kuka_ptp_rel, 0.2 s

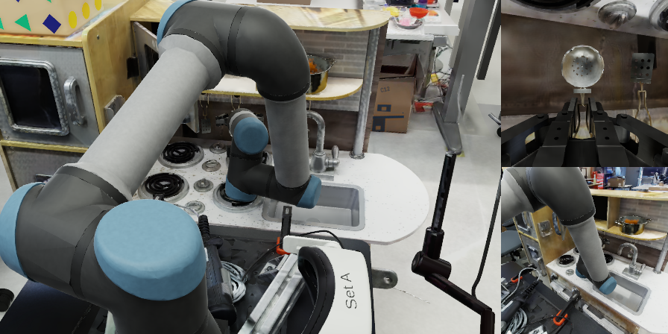R joints -194 -18 90 -230 -59 169, 800 71 138, 90 31 -32, -32 95 1, 12. Camera -378 -181 786, 81 15 -56, 18 -98 0

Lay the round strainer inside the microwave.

PTP_REL {A1 -0.04, A2 -0.13, A3 0.36, A4 -0.23, A5 0.04, A6 -0.02}
GRIP(0.0)
